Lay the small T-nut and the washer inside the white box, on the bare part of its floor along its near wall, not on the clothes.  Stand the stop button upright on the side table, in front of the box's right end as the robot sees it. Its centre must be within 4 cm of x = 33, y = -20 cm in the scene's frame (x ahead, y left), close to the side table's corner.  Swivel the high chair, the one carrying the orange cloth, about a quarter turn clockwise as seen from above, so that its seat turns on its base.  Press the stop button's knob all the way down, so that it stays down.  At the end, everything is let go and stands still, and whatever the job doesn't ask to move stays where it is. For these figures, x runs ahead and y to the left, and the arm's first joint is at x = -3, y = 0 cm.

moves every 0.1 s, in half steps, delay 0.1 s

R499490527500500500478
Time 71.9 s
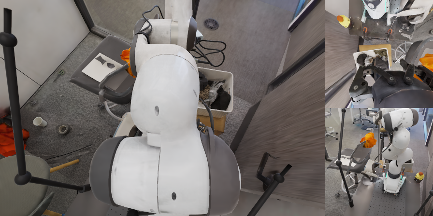C569 R518671355508598483406513532088e500571252

R495480555500500500478
R494470582500500500480
R494466600500500500490
R496466608
R502476582
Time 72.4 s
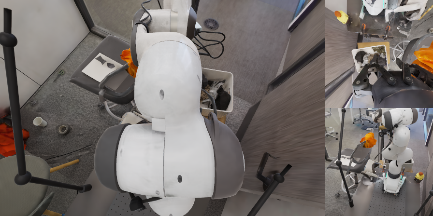C569 R516667366507599486406511531066e502569258

R502474582495504497500
R502470582493504498500
R501464593495504497500
R500470574495502497500
R499470577495502497500
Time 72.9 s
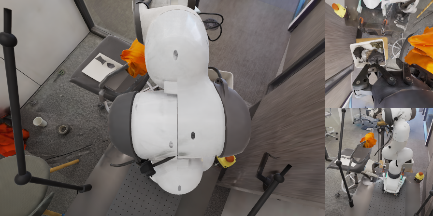C569 R515662380507599486406511531066e506568272

R495470580
R492464591498502499500
R494472574
R490472575498500500500
R485472578500500500500
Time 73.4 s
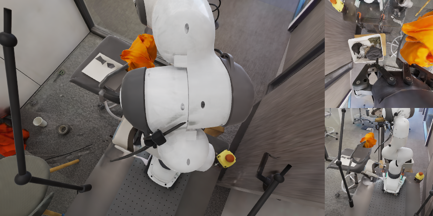C569 R512658393506599487405510530066e509569283

R477466588502498500500
R483472570
R474474570502498500500
R467474572502496501500
R456470581505494503500
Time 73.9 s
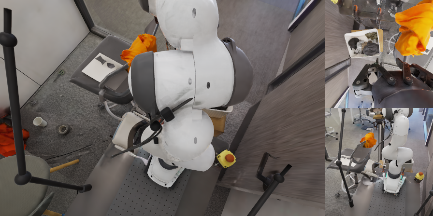C569 R507654406505599491404507528066e511570292

R467476564
R463480565505496503500
R457482568507496502500
R453482576509494504500
R449506577509494504500
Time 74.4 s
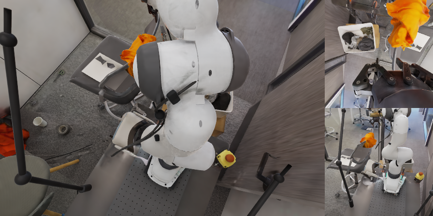C569 R499650417502600496403503523066e513573300

R451532574509494504500
R467534558507498502500
R478548543
R487548532
R492548525
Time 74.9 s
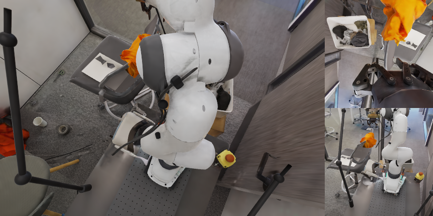C569 R492657425499600499402499520066e513576307

R494538518
R495536512
R496532507
R497528505
R499526504
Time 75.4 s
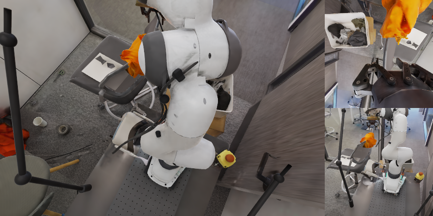C569 R491663427498600499402498520066e514577310

R499524504
R501524504
R501524504
R501522504
R501516504503502495460
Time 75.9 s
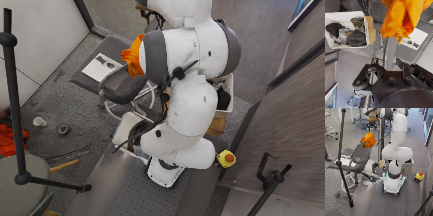C569 R490667427498600499402498520066e514578311

R500510502503502495460
R502506501503502495460
R502504501503502495460
R502504501503502497460
R502504501501502498465
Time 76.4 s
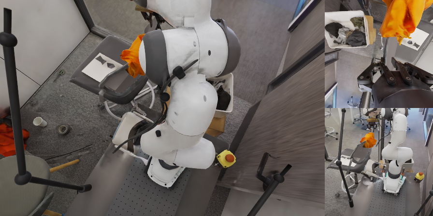C569 R490668427499600499402499520026e514578311

R502504500501502498475
R500504500501502498478
R500504500501502498478
R500504500502502500478
hold
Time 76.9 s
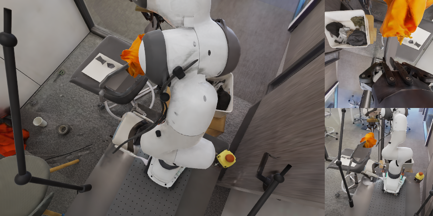C569 R491668428500600500402500520022e514578311

hold
hold
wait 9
R499502478500510500490
R497500455500518500490
R494500427498528500490
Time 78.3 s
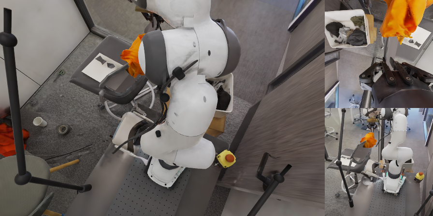C569 R491668427501600501402500522023e513577309

R489500400498536500490
R487500390497538503490
R479500382497540505490
R471500377497540505490
R468500380497540505490
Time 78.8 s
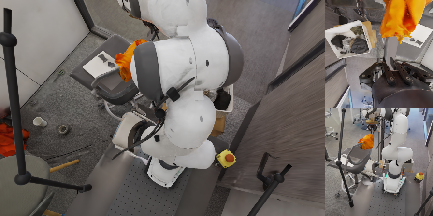C569 R489668413502600501409501542023e510572297

R462500382497540505490
R456500383497540505490
R453500388499540504490
R446498390499540504490
R440498393499540504490
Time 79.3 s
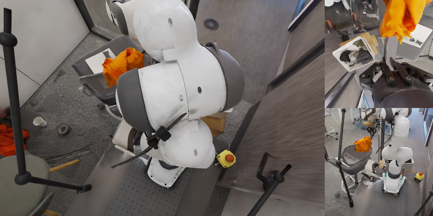C569 R483668396502600500423501563023e506569282

R439498398499538504490
R433498403499538504490
R429498406499538504490
R428498411500536506490
R421498415500538506490
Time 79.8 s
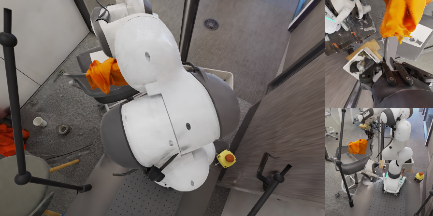C569 R472668380503600501440501580023e501568268

R416498418498538507490
R415498422498538507490
R409498426496538507490
R406498431496538507490
R405498435496536507490
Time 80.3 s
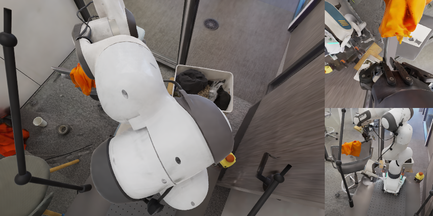C569 R459668368503600502461499592022e498570258

R401498440496538507490
R397496443496538507490
R396496448496538507490
R392496455494538508490
R389496460492538508490
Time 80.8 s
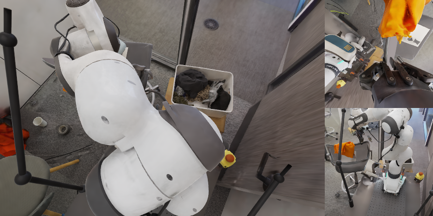C569 R444668360503600504485497599022e495571254

R390498464491536506490
R389498470489536507490
R395498477489534507490
R404498481487528507490
R418498485487524507490
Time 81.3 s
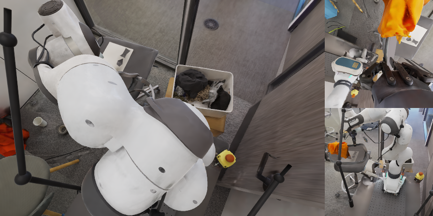C569 R427668355503600505508495600022e493571257

R439498488487516507490
R446498491489512505490
R453498493489510505490
R455498493489508505490
R457498494489508505490
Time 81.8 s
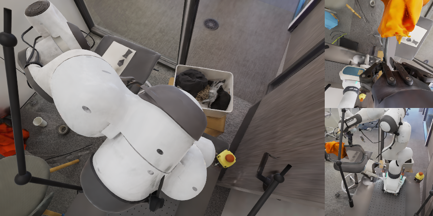C569 R420668355502600505518495598022e492571261

R459498494489506505490
R462498495489506505490
R462498495489506505490
R466498494489504505490
R472498495489502505490
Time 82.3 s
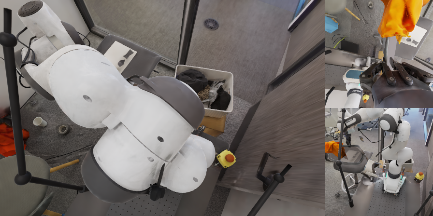C569 R416668355502600505523495597022e492570265

R478496495489500505490
R482498494489498505540
R484498496489498505540
R484498496489498505540
R485494498491498504531
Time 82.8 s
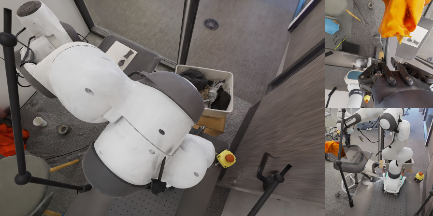C569 R415669354501600503524497597040e492570267

R485488500495498503522
R488484501497498503513
R493484498
R499490496
R501496496
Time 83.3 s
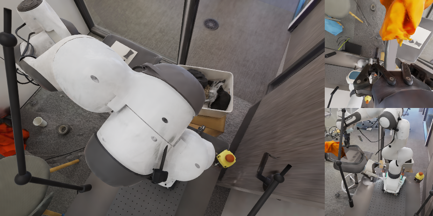C569 R413667354499600500523500597062e493570270

R503500497
R503500497
R504500499
hold
R504500499
R504500501
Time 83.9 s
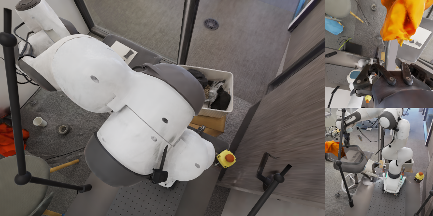C569 R412667354499600499523501597062e493570270

R504500501
R504502501
R504502501
R504504501
R504504499
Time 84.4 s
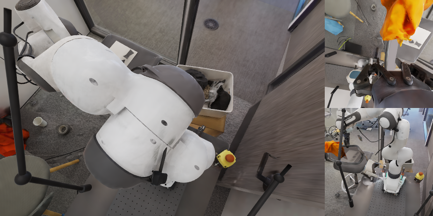C569 R413667354500600500523500597062e492570269

R502504500
hold
hold
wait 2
R501490504491498506500
R504482507482496511500
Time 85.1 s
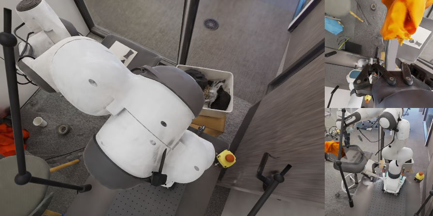C569 R413667354499600499523501597062e493570270

R511468512469490518500
R514456513460486522500
R532458519463478524500
R551466524469470524500
R553478522478472520500
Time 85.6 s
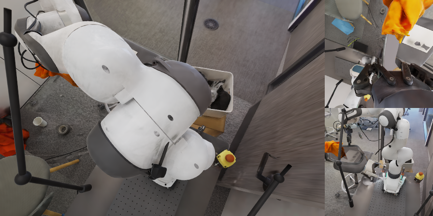C569 R420662357489598482512519597062e495569272

R563488519487470516500
R570492515493468512500
R580496515496466509500
R566500510500476506500
R574508506500474506500
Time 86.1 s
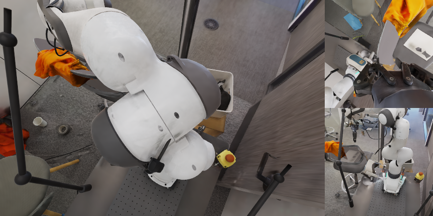C569 R433660362484596476492523597062e497569274

R579516503500470508500
R582520500500468508500
R586532497497464511500
R587544493495460514500
R565540490495468512500
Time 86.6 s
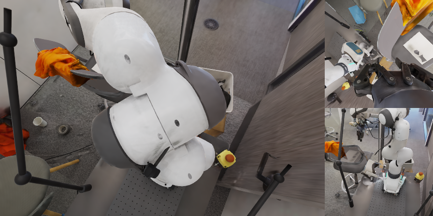C569 R447662364483595474470520593062e498569272

R560552483493466514500
R554562478491462515500
R540554480491470513500
R535568477489468513474
R531578476488466517474
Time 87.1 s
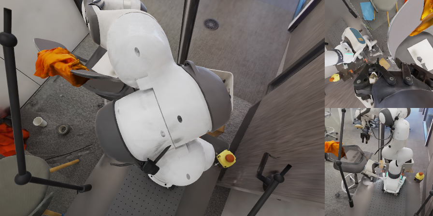C569 R457670362481592467449519584059e500568274

R524570480489470515476
R524582480487470516486
R523588476488466517500
R519580479489470513500
R523588476489468513500
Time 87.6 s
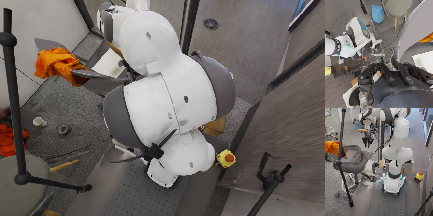C569 R461682357478588458431516571035e503569280

R527592475487464516500
R526582479488468511500
R529590476488464511500
R531596474489462513500
R527586477490466511500
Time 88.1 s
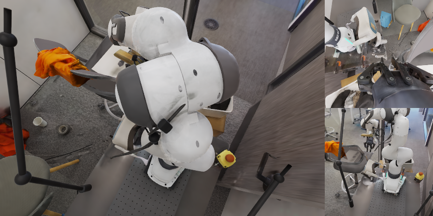C569 R465694352477583449417511555035e507570290

R529590474488464511500
R530594472487460514500
R527584477488464511500
R524592473488466511500
R525598469489464513500
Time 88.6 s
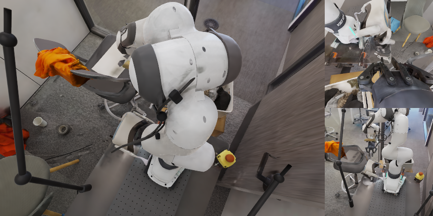C569 R469707347480578440407505537035e511574302

R523594469489466513500
R517598461490470511500
R512598458491474506500
R509594454493478504500
R506584457494480501500
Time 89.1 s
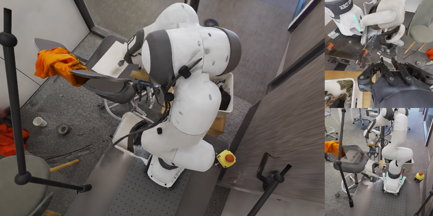C569 R472721341484573434402498522035e516579313

R504564468496484501500
R503556472498488499500
R502548475499490496500
R501546473501492496500
R501544473500492494500
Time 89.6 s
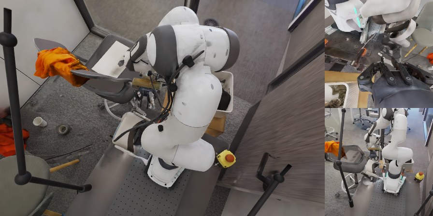C569 R472728337484572432402496519035e518583319

R502540475500492494500
R502538477499492494500
R502538477499492494500
R502538477499492494500
R503536479500492494500
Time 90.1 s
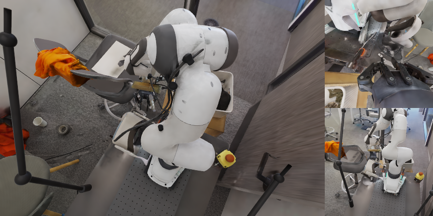C569 R472731335484572432402496519035e518584320

R504530483500494494500
R504526484500494494500
R505522488500494494500
R505522488499494494500
R503520489499492494500
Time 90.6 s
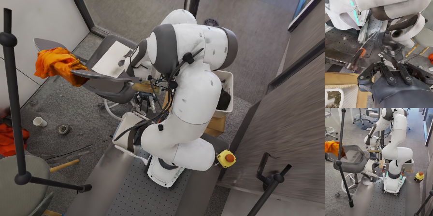C569 R472733334485572433402496518035e518585321

R501518489499494494500
R498514492
R499508496
hold
R501498504
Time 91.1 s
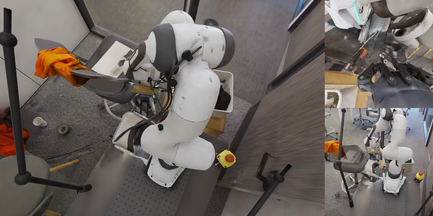C569 R472735332488572432401498515035e517586323

R501498506
R501496506
R499496504
R499496504
R500496502
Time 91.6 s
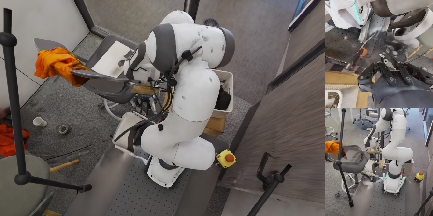C569 R472735333488572432401498515035e517586323

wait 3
R500502498
R499508494
R499510494
R498516492
R498522490
R495524489
R496526491
R496526491
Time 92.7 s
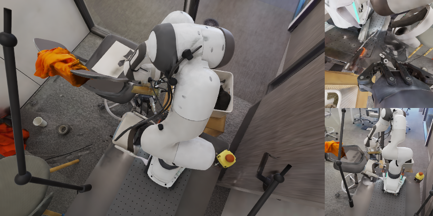C569 R472737332488572432401498515035e517587324

R496524493
R496522493
R497520495
R497520495
R497520497
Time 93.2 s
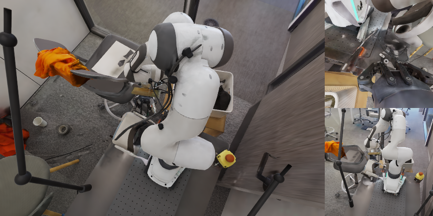C569 R472739331488572432401498515035e518589326

R497520497
R497520497
R497520497
R498520499
R496520499
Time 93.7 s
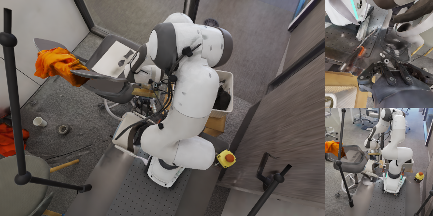C569 R472740331488572432401498515035e518589327

R496520499
R496520499
R496522499
R500500500
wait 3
R500504498
R500506498
R500506498500500500465
R500506498500500500465
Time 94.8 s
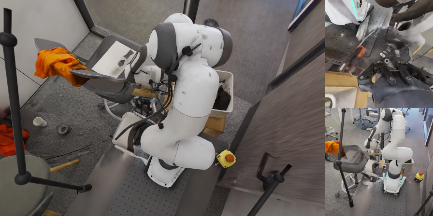C569 R472741331488572432401498515033e518590327

R500506498500500500467
R501508496500500500477
R501508496500500500483
R501508496500500500483
R501508496500500500483
R501508496
R501508496
R501508496
R501508496
R501508496
R501508496
R501508496
R501508496
R501508496
R501508496
R501508496
R501508496
R503480505
R504452517
R514416548
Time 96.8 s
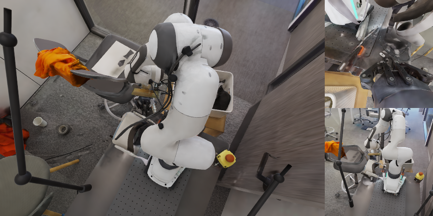C569 R472740332488572432401498515018e518589326

R523384575
R544388576504502499490
R559402562506504500490
R570422540507504502490
R554446517505502505490
